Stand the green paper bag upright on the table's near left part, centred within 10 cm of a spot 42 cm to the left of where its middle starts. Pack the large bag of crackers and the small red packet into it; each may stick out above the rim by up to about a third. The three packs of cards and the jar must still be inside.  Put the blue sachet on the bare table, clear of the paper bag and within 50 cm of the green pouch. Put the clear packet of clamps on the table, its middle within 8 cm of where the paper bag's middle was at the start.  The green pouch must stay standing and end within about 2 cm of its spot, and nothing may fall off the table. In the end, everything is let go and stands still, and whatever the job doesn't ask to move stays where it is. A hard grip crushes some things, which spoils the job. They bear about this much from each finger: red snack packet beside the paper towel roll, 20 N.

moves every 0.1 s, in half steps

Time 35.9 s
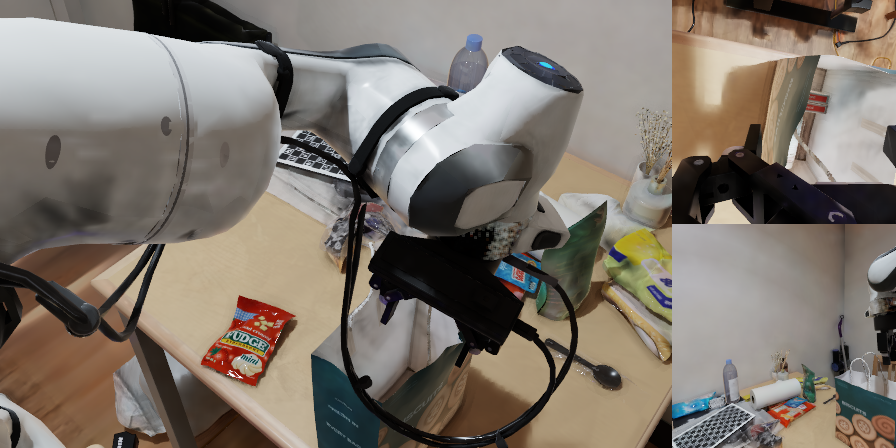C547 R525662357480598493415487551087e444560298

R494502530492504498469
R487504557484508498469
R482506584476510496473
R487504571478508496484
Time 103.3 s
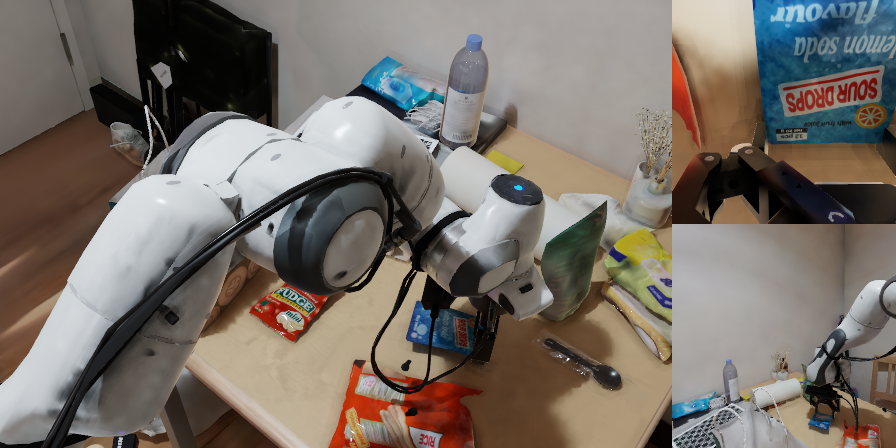C547 R562743412502600499526500597079e488604356

R503498497
R501494498
R499496498
R496496499
R496496499
R496496499
R496496499
R496496499
R496496499
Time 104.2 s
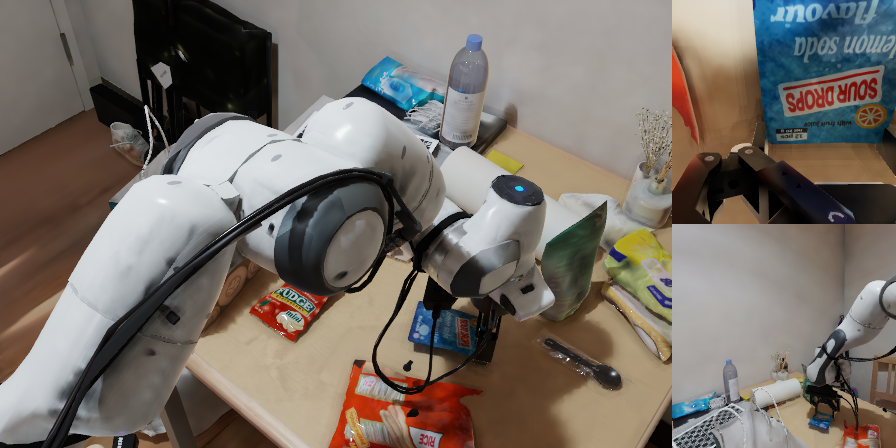C547 R563743411502600499526500596079e488605356

R496496499499498502514
R496496499499498502508
R497498497499498502508
R495498497
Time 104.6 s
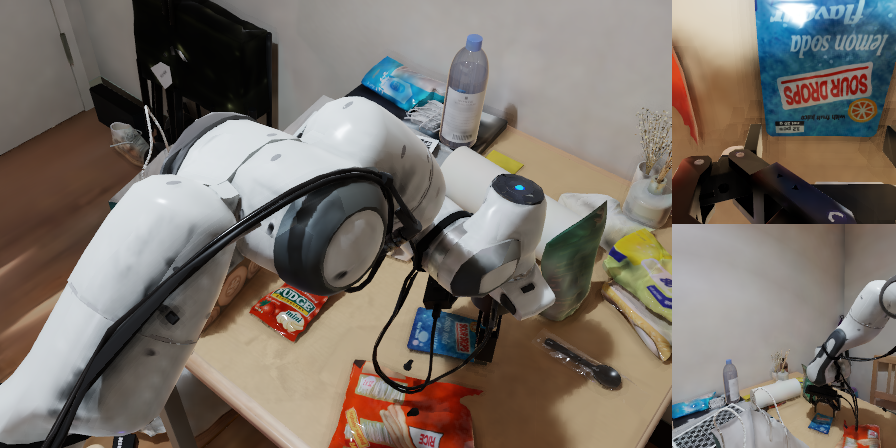C547 R563742412502600500526500596087e488604356

R495500497
R495500497
R495500495
R497500495
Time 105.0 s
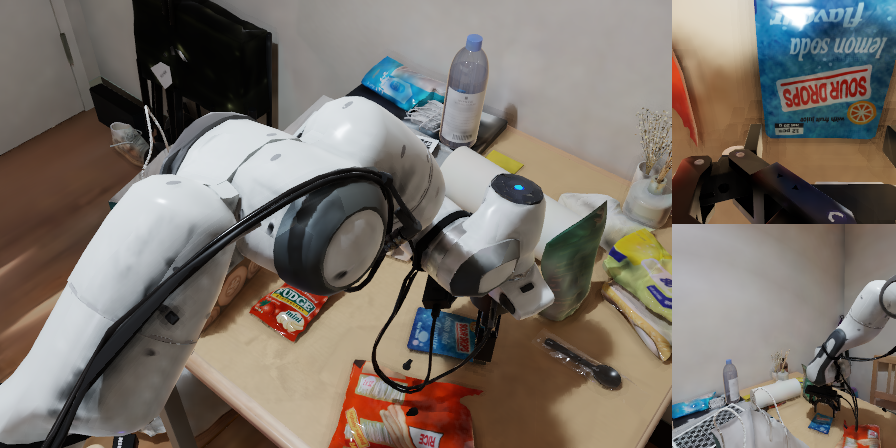C547 R563742412502600500526500597087e488604356

R497500495
R499498496
hold
R499456489500500500460
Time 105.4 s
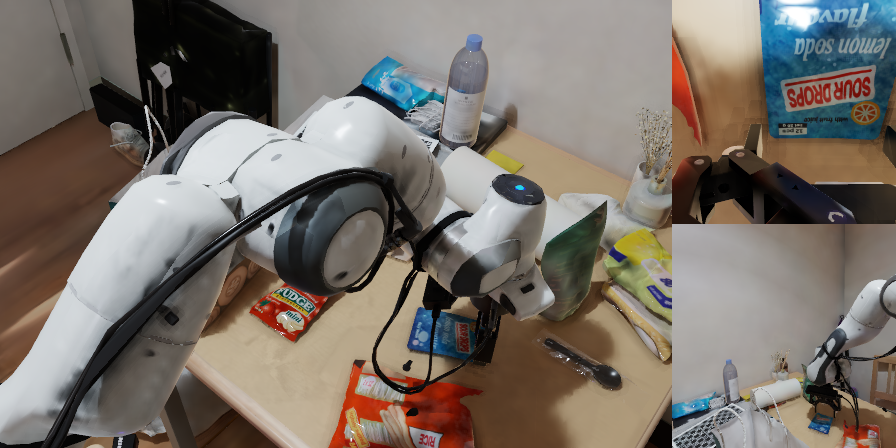C547 R563742411502600499526500597085e488603355

R496416482500498500460
R490414454500494500460
R484426427500488500467
R479450408499486502478
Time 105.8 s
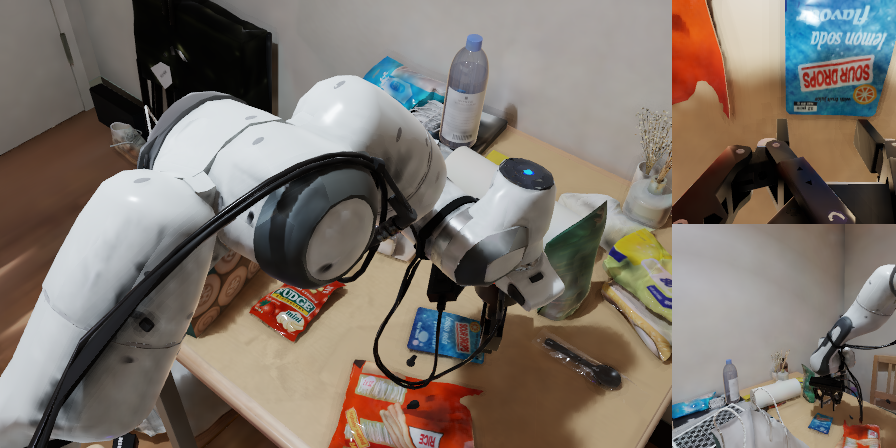C547 R562731406501600500522500598047e485595350

R476474396499484502488
R478484397500484500500
R481488402501482496500
R484488405503482495500
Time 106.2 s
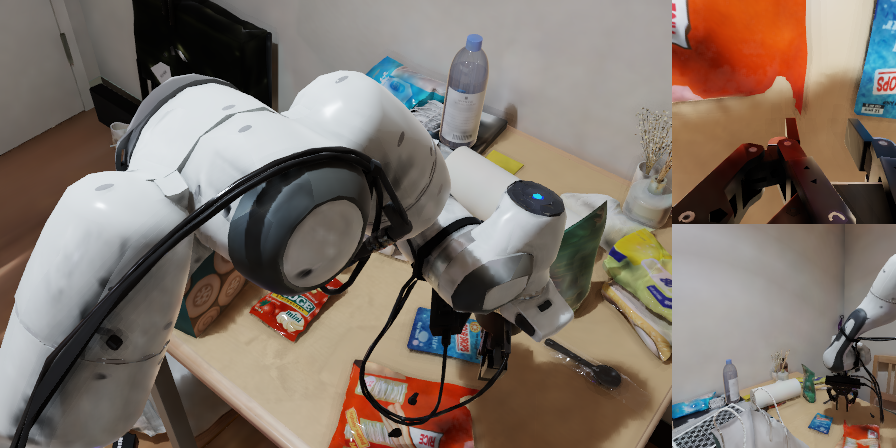C547 R558729390498600498513502599039e484587343

R485488407503484495500
R488488414503486495500
R494490438503490495500
R497490450503490495500
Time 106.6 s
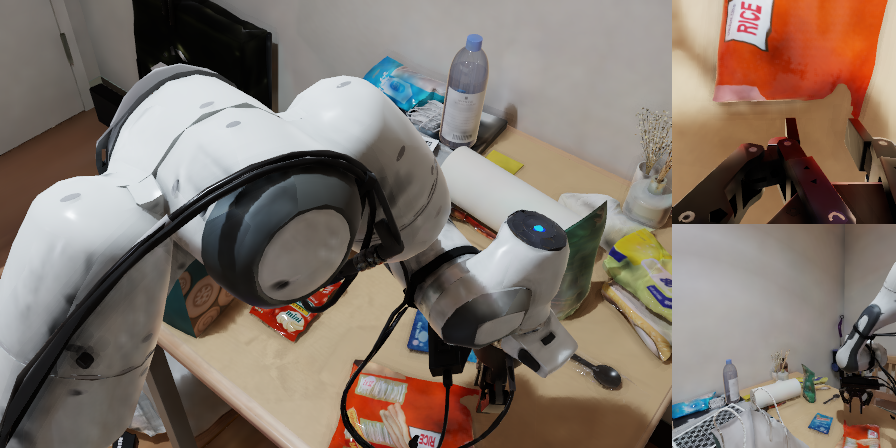C547 R555728377497600498506502600039e482582337

R501492459504492493500
R503494464504492493500
R507496467504494493500
R507496473504494493500
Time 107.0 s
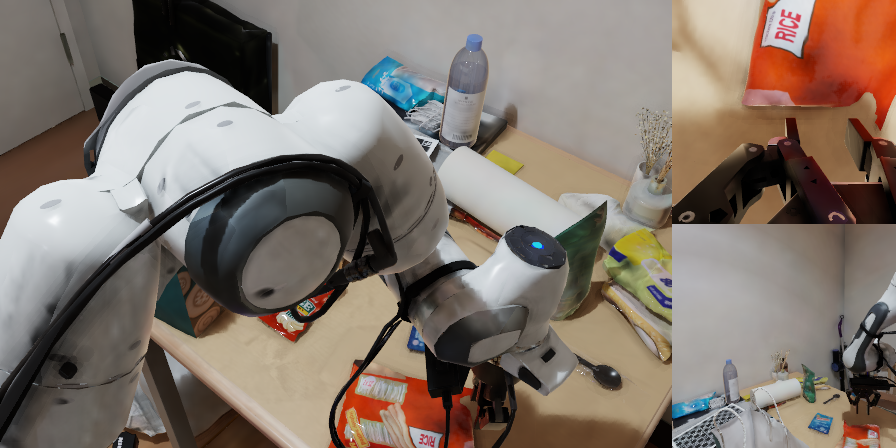C547 R553727371497600498502502600039e482579334

R510494478504496493500
R513494483504498493500
R514494485504498493500
R514496485504498493500
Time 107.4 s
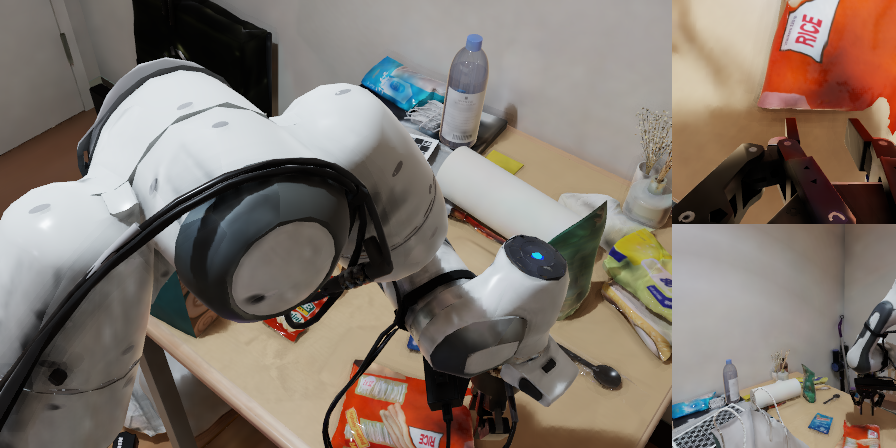C547 R553727367497600499499501600039e481578333

R514496487502498494500
R515498491502500494500
R517498498502500492500
R518498501504500493500
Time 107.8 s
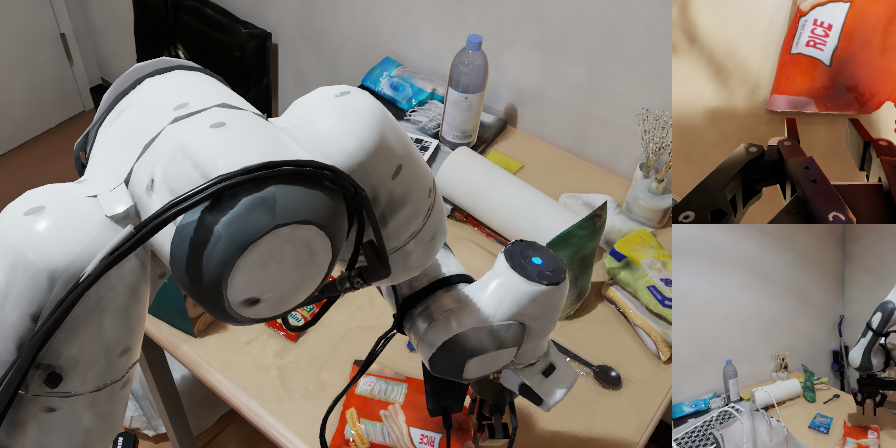C547 R552727366497600499498501600039e481578332

R520498501504500493500
R520496501504502493500
R520496503502502492500
R515498504502502494500
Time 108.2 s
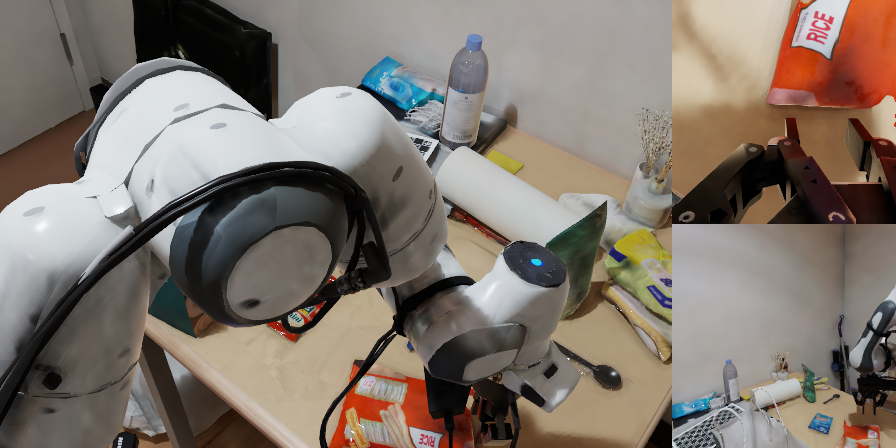C547 R553726366499600500498500600039e481578332

R510500503
R506500502
R504502499
hold
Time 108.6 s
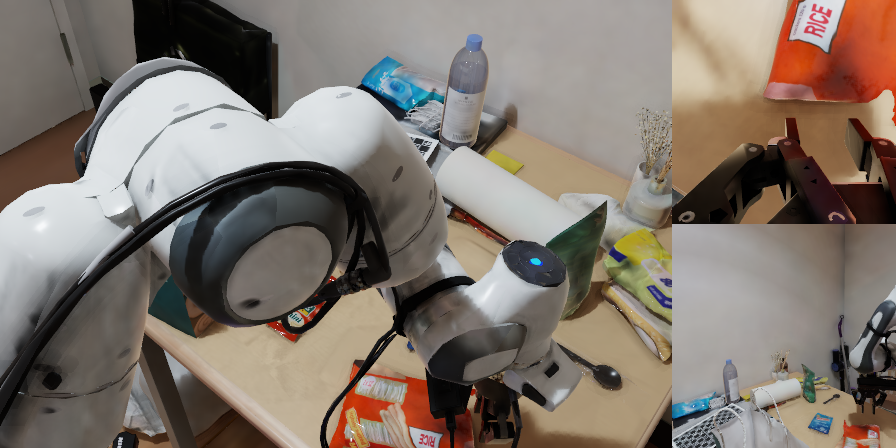C547 R554726366500600500498500600039e481578332

hold
hold
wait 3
R514528495500506500500
R528552487500510500500
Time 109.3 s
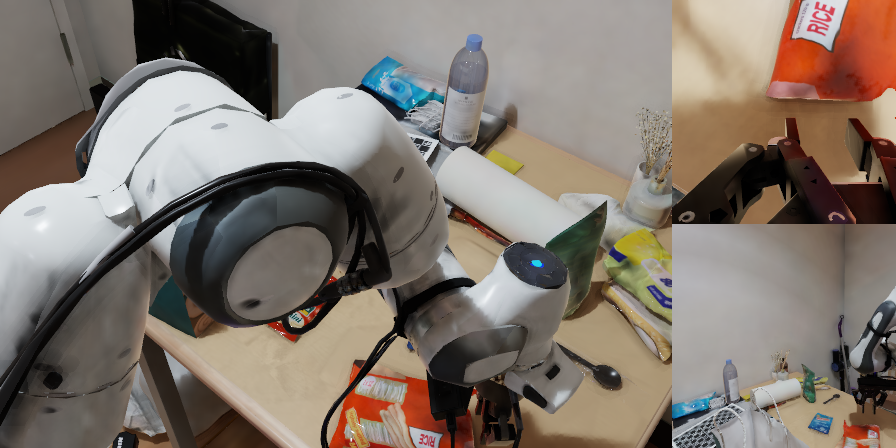C547 R555727365500600500499500600039e482578332

R530554487500510500500
R529562491500506500500
R527564499
R519554505
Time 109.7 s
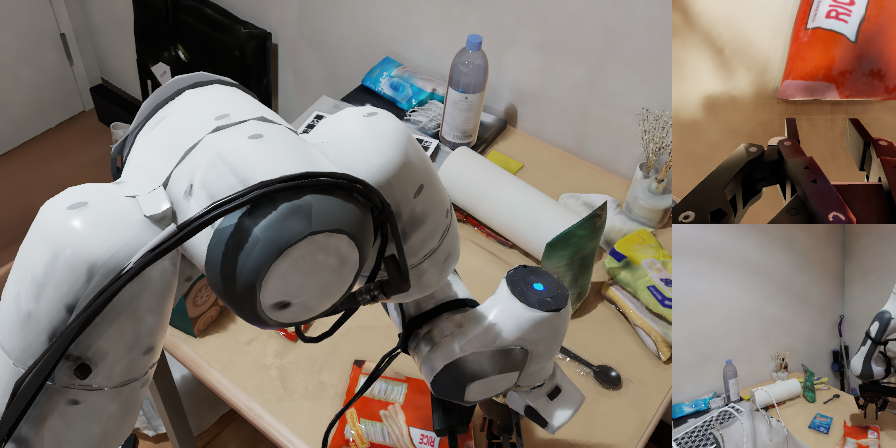C547 R557735363501600499503501600039e486583335

R512546509
R495534517
R482524522503496503500
R468516529503494503500
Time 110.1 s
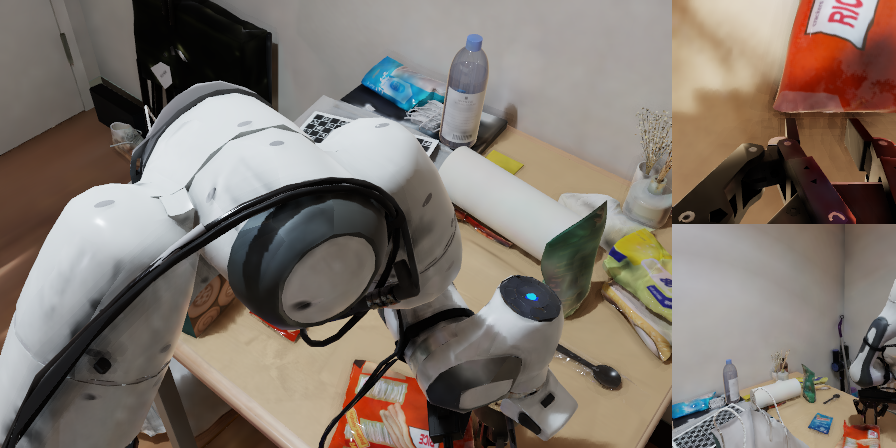C547 R556739364501600498502502600039e488586337

R456510532504492501500
R441506536504488501500
R426504538504486501500
R411498540501482502500
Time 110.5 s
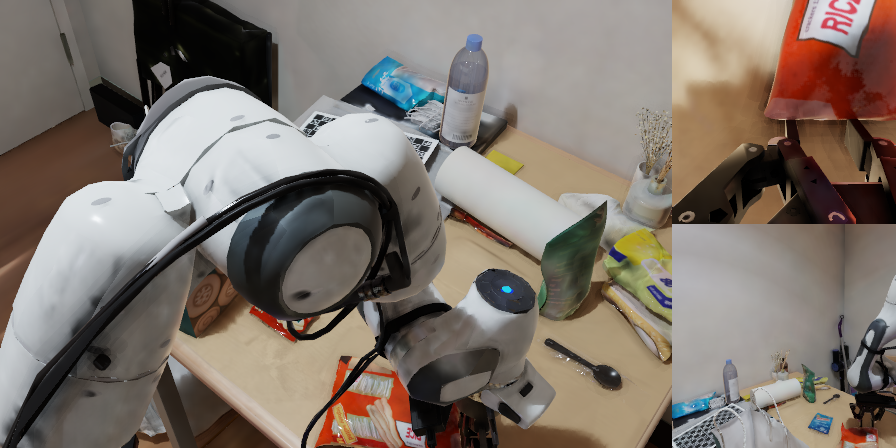C547 R549741369501600499497501600039e486585338

R399498539501480502500
R419496526501484502500
R422496521501486502500
R428496514501488502500
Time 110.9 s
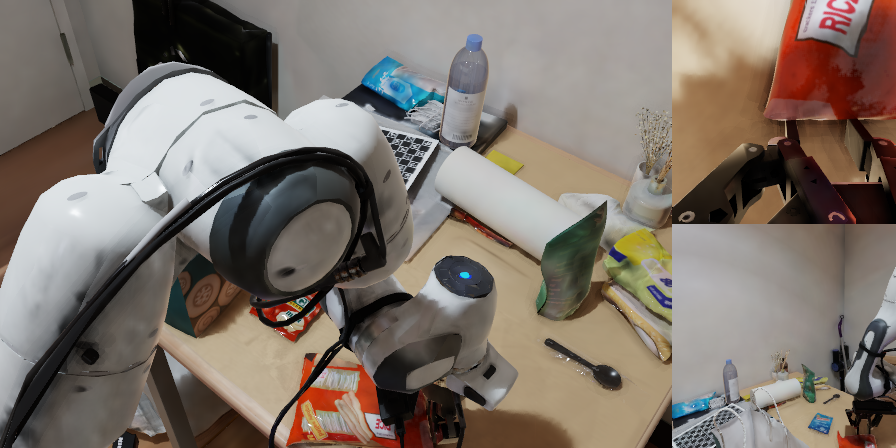C547 R539741374501600500489500599039e482583340

R432496515501488502500
R446496510499490502500
R450496509499490502500
R455496507499492502500
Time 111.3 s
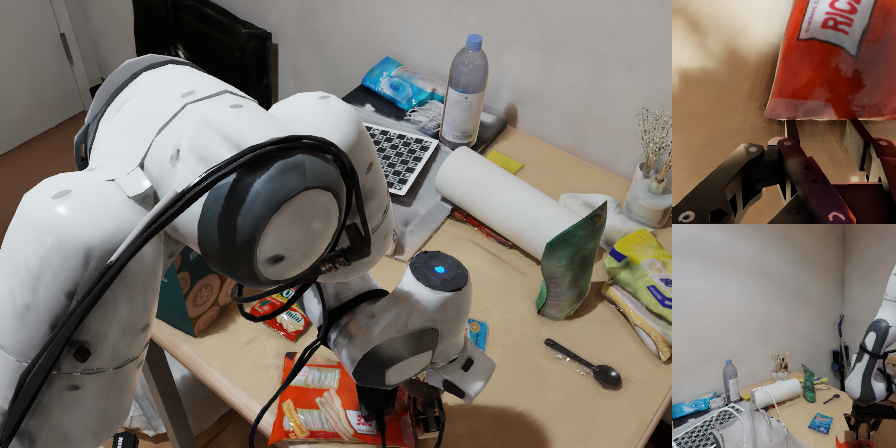C547 R532741376501600500485500599039e479582341

R459496506499492502500
R462496504499494502500
R464496505501494502500
R465496505
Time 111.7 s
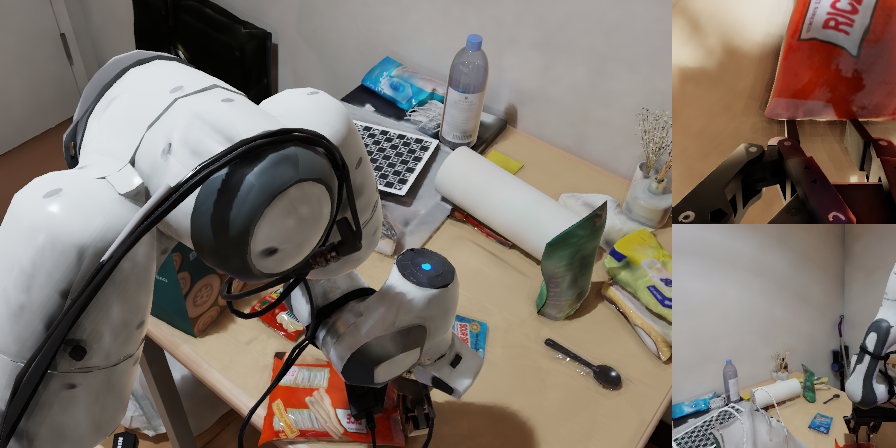C547 R528741377501600500482500598039e477581341

R465498505501494502500
R467498506
R472496503
R477496502
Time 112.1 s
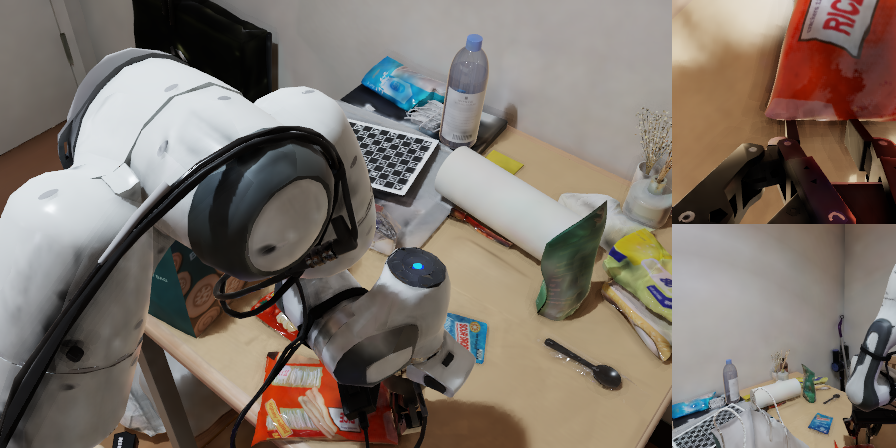C547 R526741377501600500481500598039e477581341

R481496501
R483496502
R485496500
R487498501
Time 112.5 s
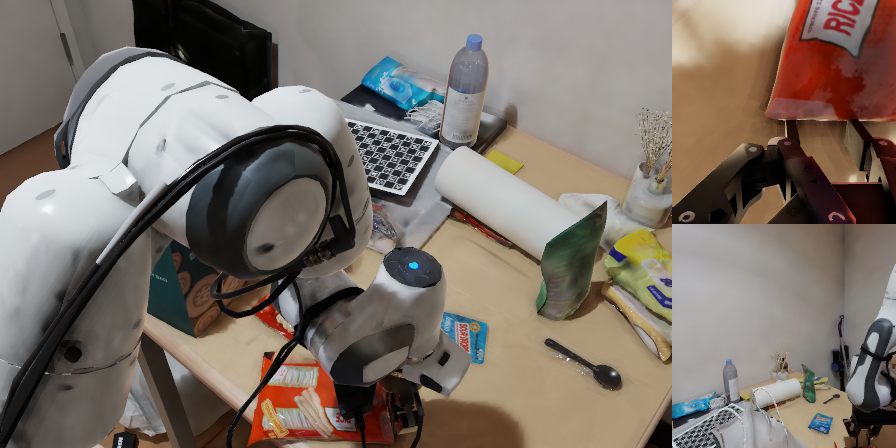C547 R524741377500600500480500598039e476580341

R494498500
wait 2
R504498499
R504498499
R504498499
R504498499
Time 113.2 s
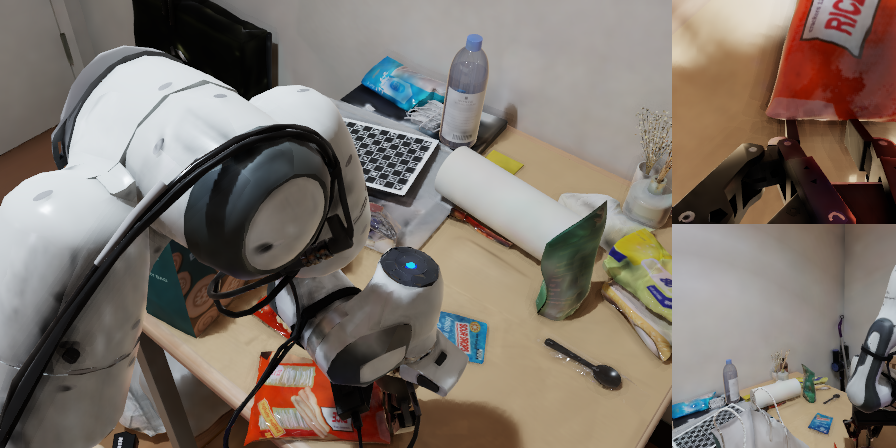C547 R523741377500600500480500598039e476580341

R504498501
hold
hold
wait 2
R480500505498496499500
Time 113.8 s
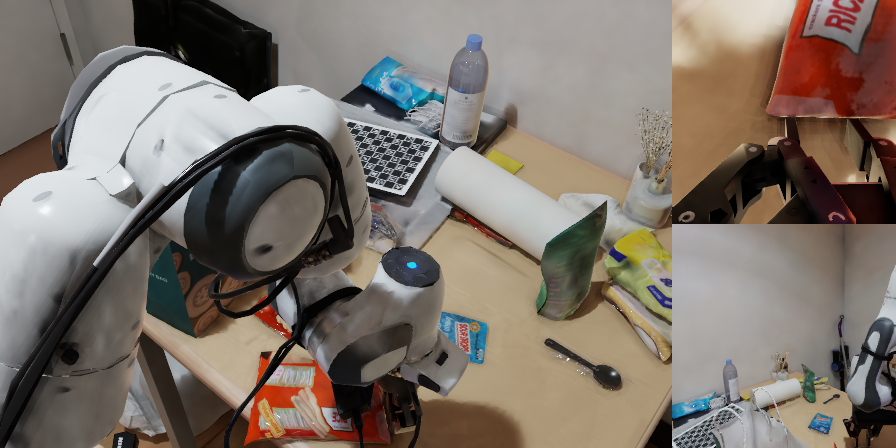C547 R523740378500600501480500598039e476580341

R460500512498492499500
R440500515498490499500
R427500518500488500500
R443500512501492498500
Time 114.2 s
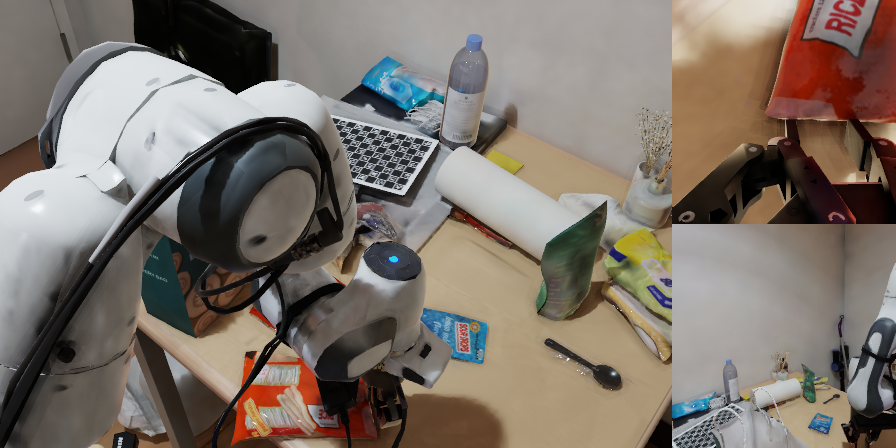C547 R516741380499600500474500597039e474579341

R446498508501494498500
R453498504499494498500
R455498505499494498500
R466500503
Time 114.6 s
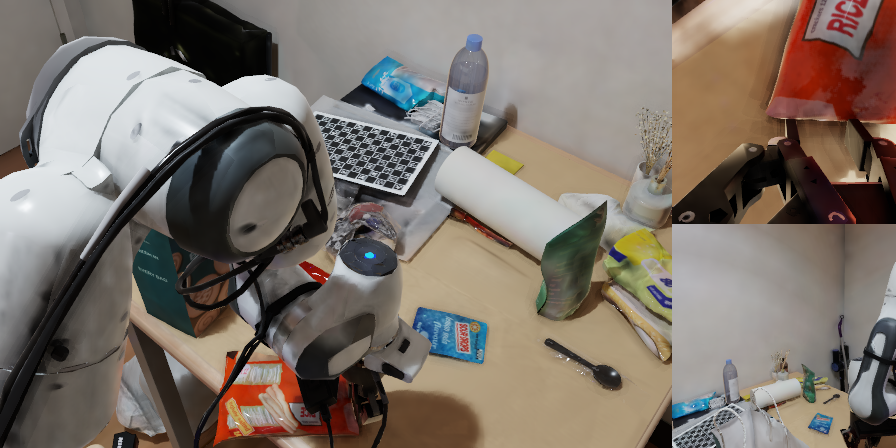C547 R510740381499600500470500596039e471578342

R470500502
R475500502501498498500
R475500502
R473500501
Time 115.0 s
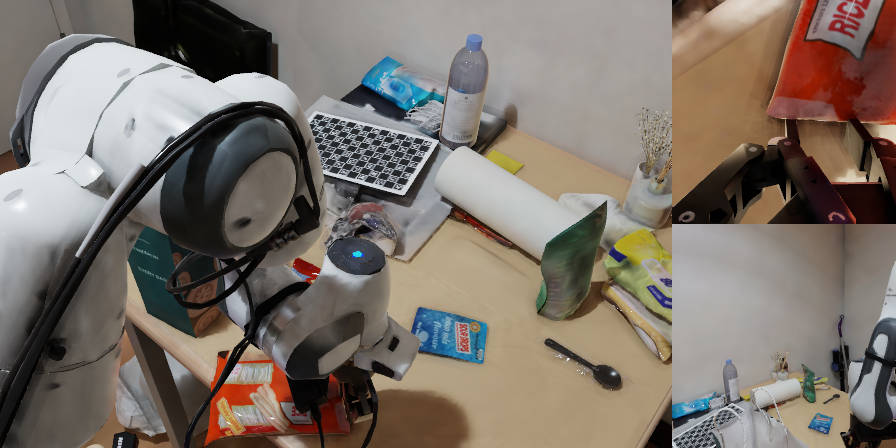C547 R507740381499600500469500595039e470577342

R473500501501498498500
R472500503
R474500503499498498500
R481500501
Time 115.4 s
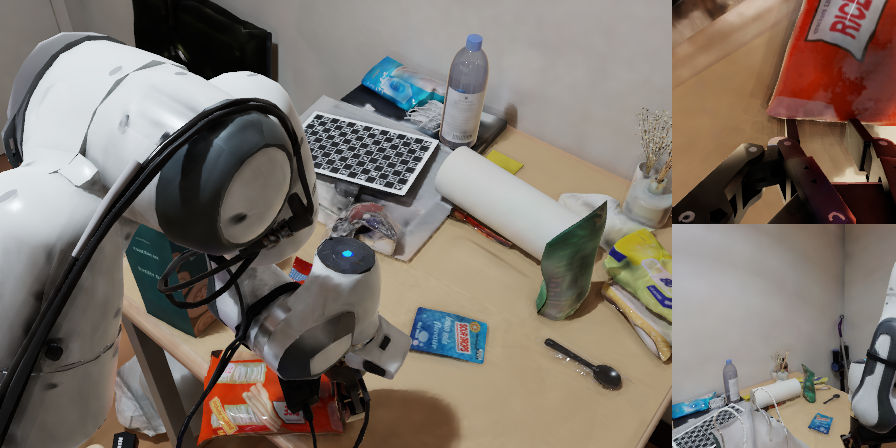C547 R504740382499600500467499595039e469577342

R487502501
R494502498
R497502497
R497502497
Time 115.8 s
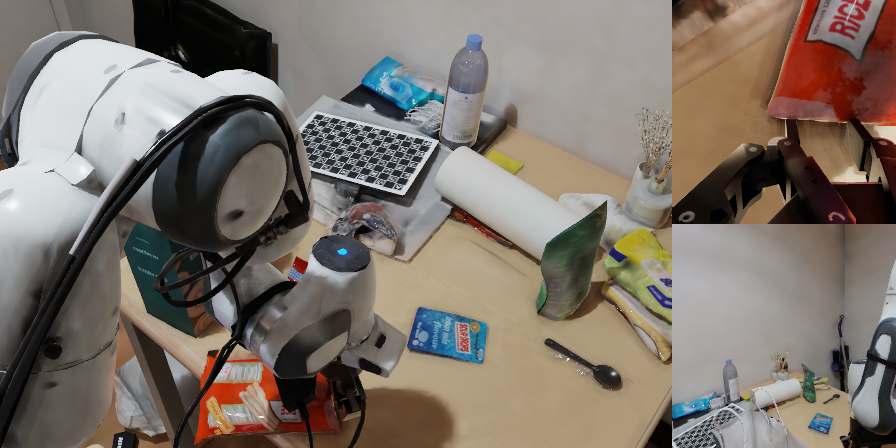C547 R503740382500600500467500594039e468577343

hold
hold
hold
hold
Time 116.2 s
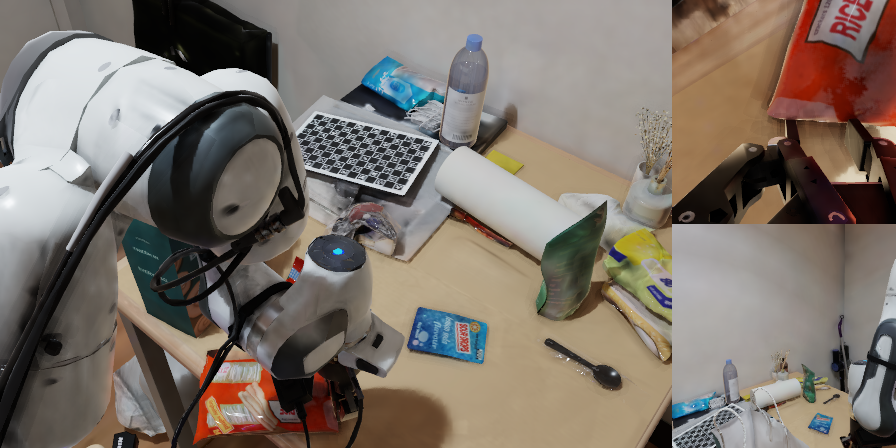C547 R503740382501600500468500595039e467577343

R494502500
R489500501499498502500
R483500502
R479500503500496500500
R476500504
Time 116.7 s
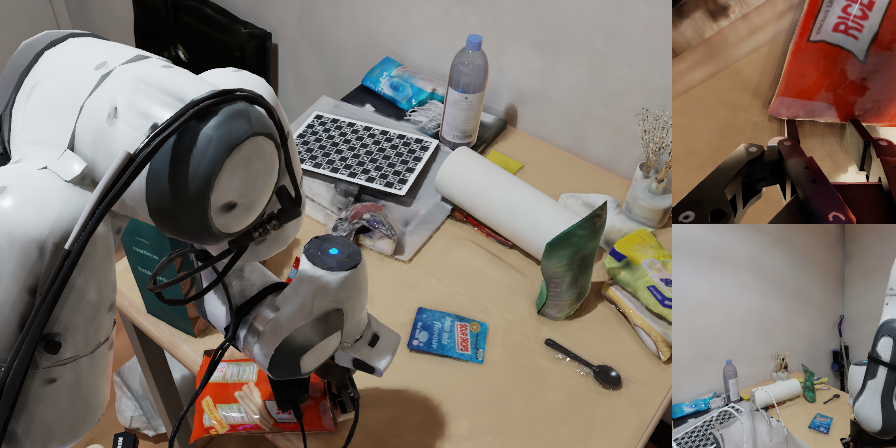C547 R501740382501600500467501594039e466577343

R478500505
R485500502
R492500500
hold
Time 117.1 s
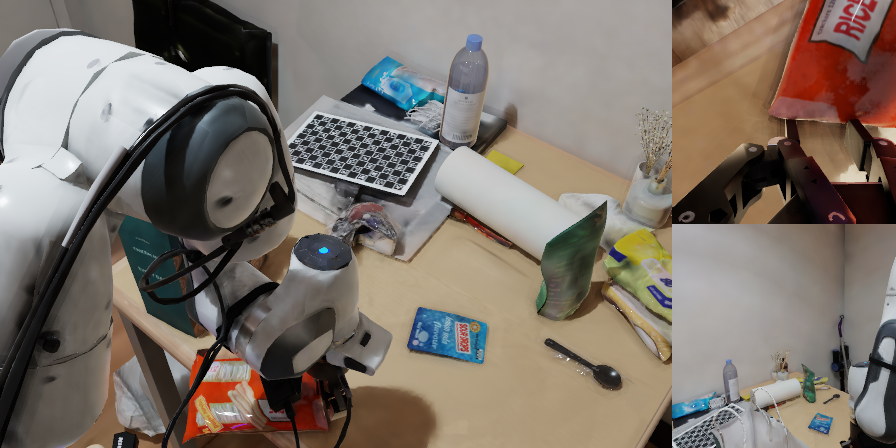C547 R499740382501600500466501594039e465576344

hold
hold
hold
R506454502501500502511
R512410503501500502511
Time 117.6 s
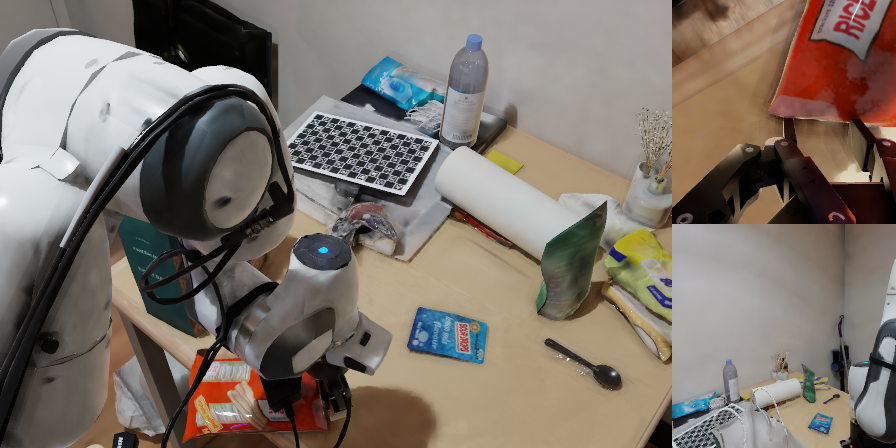C547 R499739383501600500466500594047e465576342

R512412501499452502507
R507428498499404502500
R500458492498366501500
R500482485498350501500
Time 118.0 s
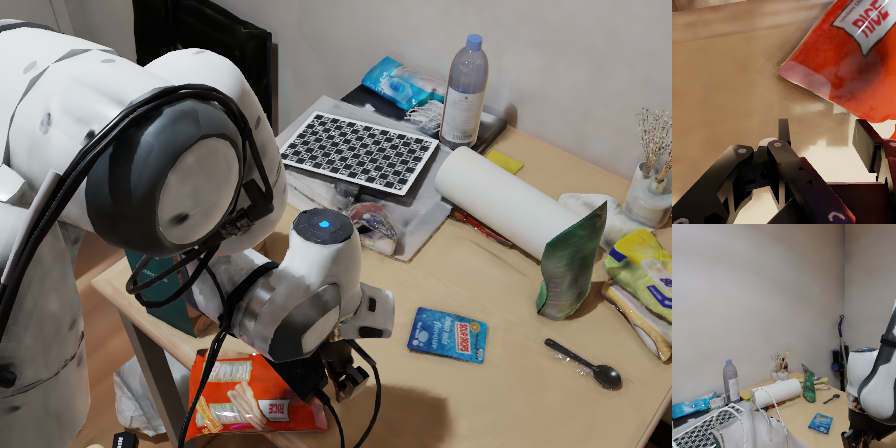C547 R500730384502600501428500570050e462570335

R504496486495342503500
R506498491497340503500
R507496496498338501500
R509496496498338501500
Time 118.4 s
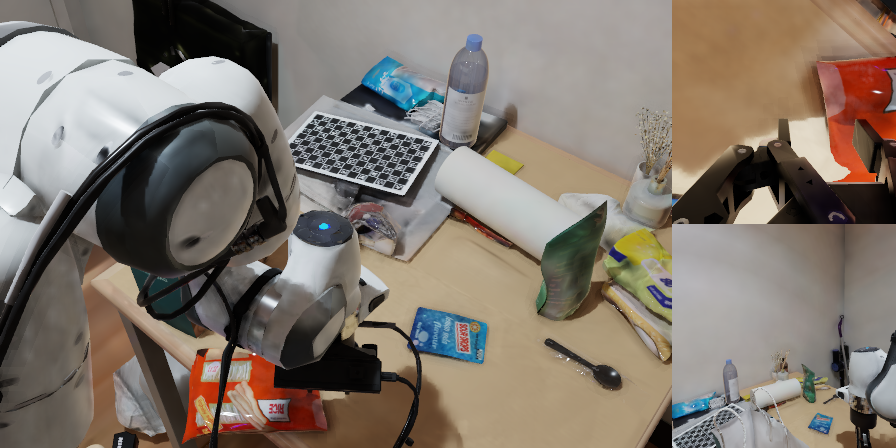C547 R499729383501600501400501496050e465570331

R509498496498338501500
R509498498498338501500
R483496485491374502500
R455494474484412500500
